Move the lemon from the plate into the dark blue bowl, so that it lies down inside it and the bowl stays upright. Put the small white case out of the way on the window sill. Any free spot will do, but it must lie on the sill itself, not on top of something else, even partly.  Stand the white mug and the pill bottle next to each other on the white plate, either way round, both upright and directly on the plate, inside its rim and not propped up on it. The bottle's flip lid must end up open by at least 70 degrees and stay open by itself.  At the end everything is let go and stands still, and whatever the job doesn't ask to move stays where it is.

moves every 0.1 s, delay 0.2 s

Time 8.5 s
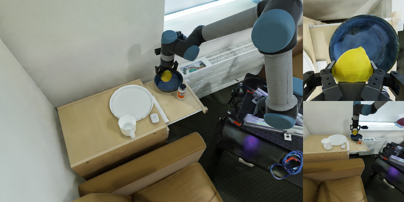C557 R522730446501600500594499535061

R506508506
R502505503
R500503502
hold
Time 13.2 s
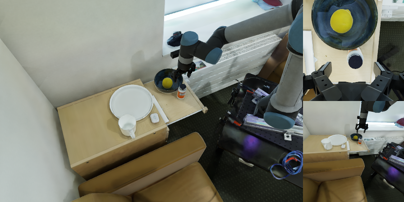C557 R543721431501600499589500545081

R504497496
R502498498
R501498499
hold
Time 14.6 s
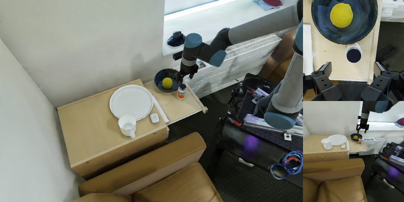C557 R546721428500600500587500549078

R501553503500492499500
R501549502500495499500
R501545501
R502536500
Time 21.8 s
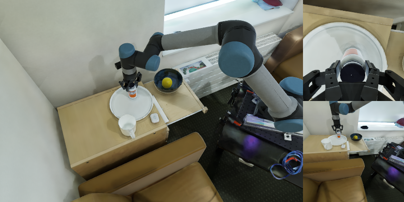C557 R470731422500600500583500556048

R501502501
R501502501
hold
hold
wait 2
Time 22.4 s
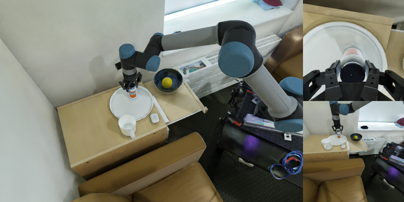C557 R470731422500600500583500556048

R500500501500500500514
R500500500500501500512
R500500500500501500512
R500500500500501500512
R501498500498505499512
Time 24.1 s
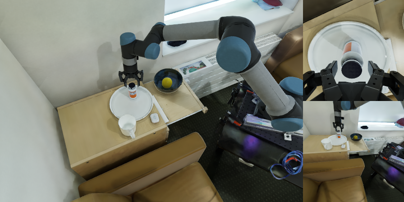C557 R471725423500597478600501504060

R498489500497508500500
R498491500498504501500
R498492500
R498493500
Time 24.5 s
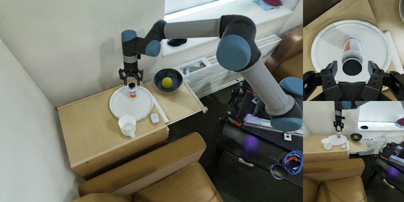C557 R471724423499596473600499492060

R498493500
R498494500
R499496500
R499497500
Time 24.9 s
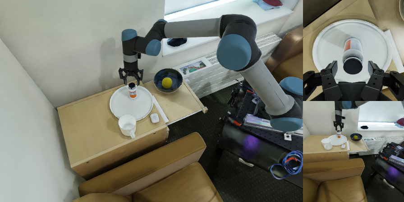C557 R470723423498596472600500491060

hold
hold
hold
hold
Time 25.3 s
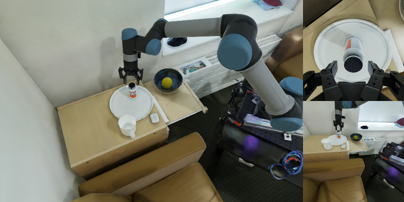C557 R470721423497596472600500491060

R500501500500500499460
R500501500500500499460
R500501500500500499460
R501502499
R501503499500501499460
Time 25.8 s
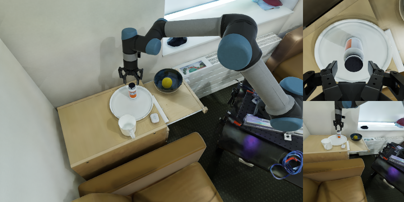C557 R470721423497596472600500491055

R501503499500500499463
R501504499500500499465
R501504499500500500465
R501504499500500500465
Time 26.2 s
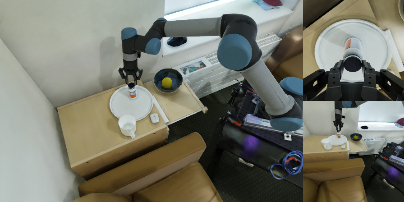C557 R470721423497596472600500490035

R501503499
R501503498503500499490
R501502498507499499490
R501501498512499499490
R501500498517499498490
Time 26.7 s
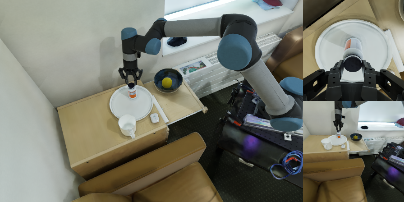C557 R470721423497596473600500490035

R501499497522500498490
R501497497526500497490
R501496496530500497490
R501494495533500497490
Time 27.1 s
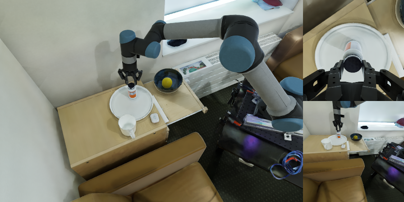C557 R470721423499599486600500491035

R501494494537500497469
R501493494539500497476
R501493493542500496482
R501493492543500496494
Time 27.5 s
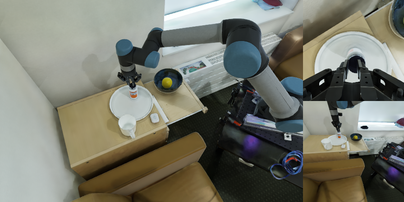C557 R470720422502599513600499490012

R500494492544500496500
R500495491545499496500
R499496491544499496500
R499496490544499497499
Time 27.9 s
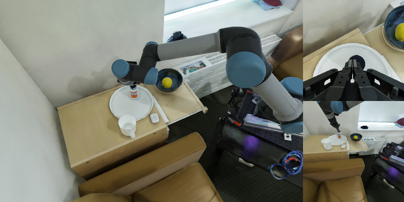C557 R470718421505588547600499490001

R498497490542499497499
R498497490541499497499
R498498491538499497499
R498499491536499497499
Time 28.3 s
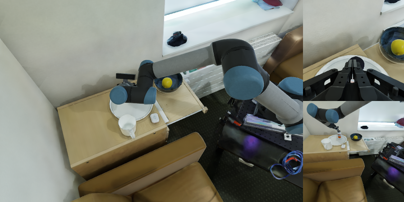C557 R470718419508565575600499490001

R498500492532499497499
R498500493529499498499
R498501494524499498499
R499501495520499498499
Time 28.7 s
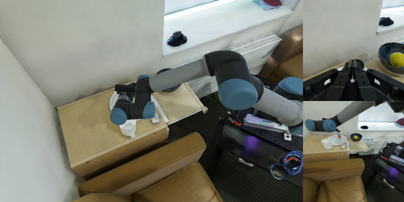C557 R470717417509539591600499490001

R499501496514500499499
R499501497509500499499
R499500498505500500499
hold
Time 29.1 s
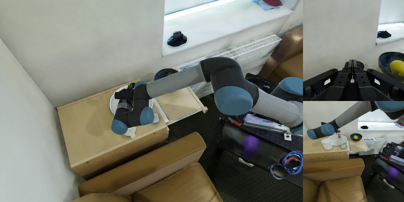C557 R470718416509522597600500490001

hold
hold
hold
hold
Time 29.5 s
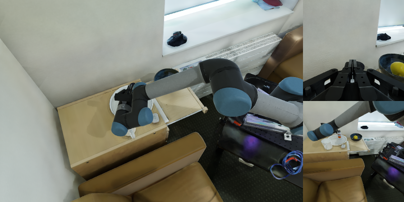C557 R469718416510519598600500490001

hold
R501501501494500500540
R501501502488500501540
R502502505477500502540
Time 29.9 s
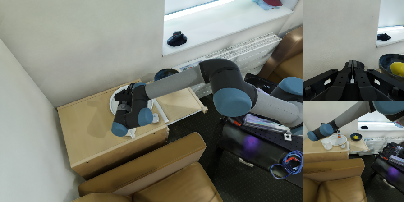C557 R469718416509519598600500490001

R502501507468500504540
R502500508460500505540
R502500509454500506537
R502499509450500506523
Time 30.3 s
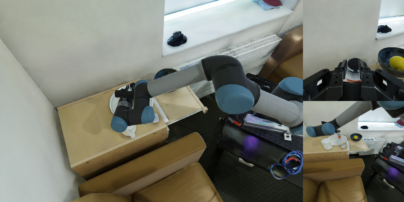C557 R470719417510534593599499490031

R502498508448500506520
R502497508447500507516
R502496507447500507506
R502496507447500507500
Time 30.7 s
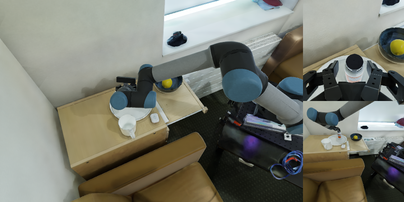C557 R471720419508569572599499489058

R502495507447500507500
R502495506448500507500
R502494506448501507500
R502494506453501506500
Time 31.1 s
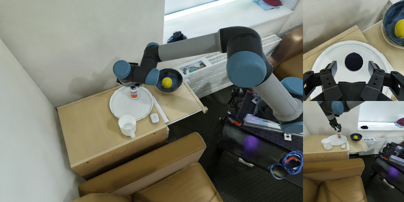C557 R471721420505593535599499489061

R502494506456501506500
R501495505463501505500
R501497504469501505500
R500502502478501504500
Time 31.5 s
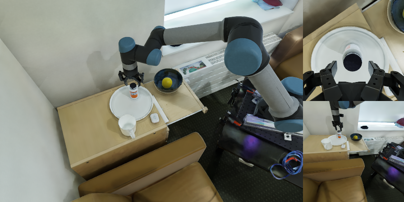C557 R472721421501600496599499489061

R500506501486500503500
R500506501492500502500
R500504501496500501500
R500503501
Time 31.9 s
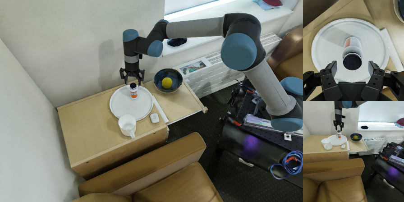C557 R472721421497597475599500488061

R501502501
hold
hold
hold
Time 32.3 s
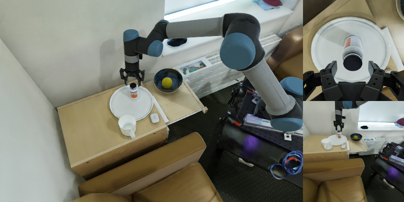C557 R472722422497596473599500488061

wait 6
R499499501500501500492
R500499503500502500492
R500499503500502500492
R500499503
R500499502
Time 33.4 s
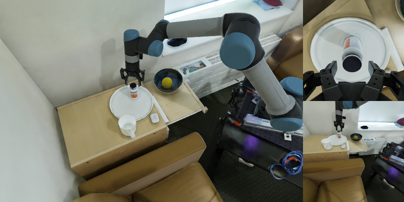C557 R472722422497596473599500488059

hold
hold
hold
hold
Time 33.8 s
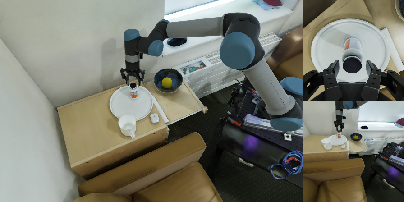C557 R472722423497596473599500487053

hold
R499498500
R499498500
R499498500
R499498500
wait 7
R500501499
hold
hold
hold
hold
hold
R500502500
hold
hold
hold
hold
hold
hold
R501502500500500500460
R501502499500500500460
R501501500500500500460
hold
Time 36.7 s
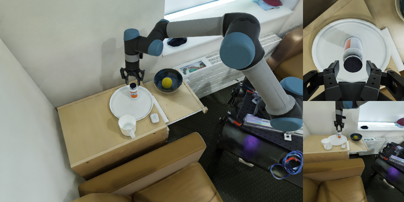C557 R472722423496596473599500487053

R500500500500500500460
R500500500500500500464
R500500500500500500464
R500500500500500500464
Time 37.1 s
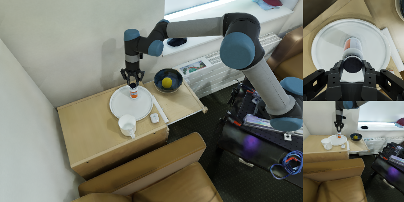C557 R472722422496596473599500487036

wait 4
R500499500503500499490
R500498500507500499490
R500497499512500498490
R500496499517500497490
R500495499522500497490
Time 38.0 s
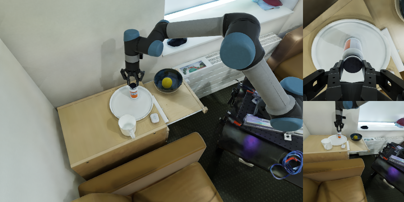C557 R472722422497597475599500487036

R500494499526500496490
R500495499521500497490
R500496499515500498490
R501497500509500499490
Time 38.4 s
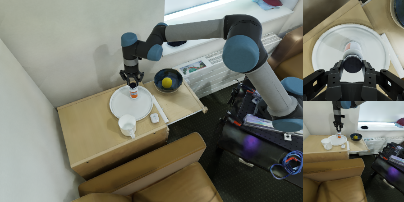C557 R472721422499600491599500487036

R501498500505500500490
R501498500
hold
hold
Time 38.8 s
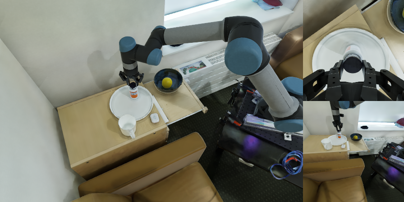C557 R472721422500600500599500487036

hold
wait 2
R500497499509500498490
R500495498519500497490
R500494497528500496490
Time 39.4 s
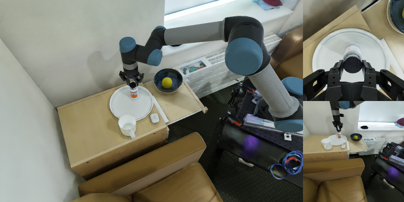C557 R472721422500600501599500487036

R499493496535500495490
R499493495540500495490
R499493495543500495490
R499493494544500495490
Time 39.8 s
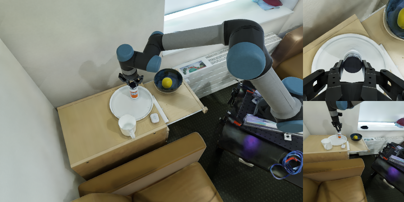C557 R472720421503598521599499487036

R498494493545500494490
R498495493544500494490
R498496492544500494490
R498497492542500494490
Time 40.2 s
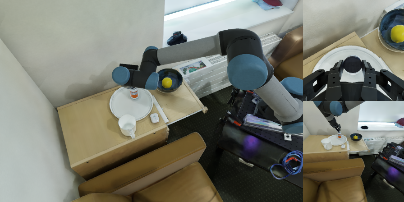C557 R472718420508584554599499486036

R498498492541500495490
R498499492538499495490
R498499493536499495490
R498500493532499496490
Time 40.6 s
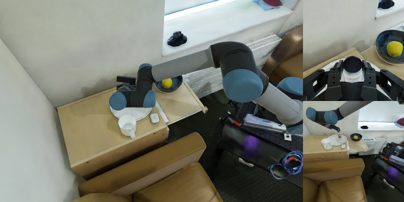C557 R472718419512559580599499486036

R498500494529499496490
R497501495524499497490
R497501496521499497490
R498501497514499498490
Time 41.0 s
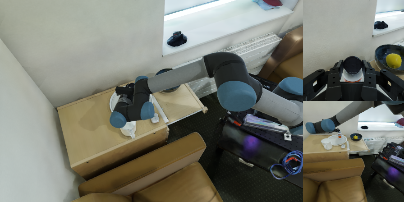C557 R472718417514534593599500486036

R498501498509499499490
R499500499505499499490
R499500499
hold
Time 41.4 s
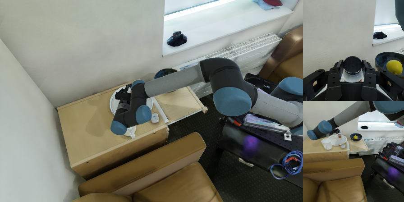C557 R472718416514521597599500486036

hold
hold
hold
hold
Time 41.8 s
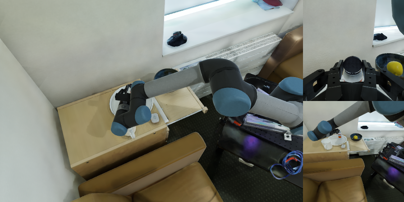C557 R471718416513519597599499487036

hold
R500500500500501501515
R500500500500501501515
R500500500500501501515
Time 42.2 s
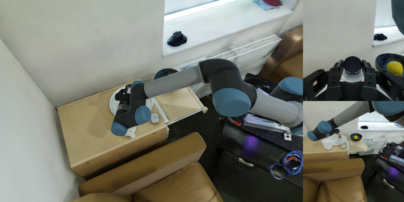C557 R471718416513519597599499487036

R500500500500500501515
R499499492500500500515
R498497484
R494494468492500500500
